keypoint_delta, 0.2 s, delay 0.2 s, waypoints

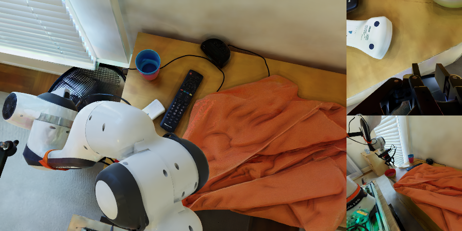R -217 1302 246, 53 85 -4, -57 33 -75, 27. Camera 1338, 0 97 23, 100 0 0

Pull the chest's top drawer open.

R460557464532473484548459460
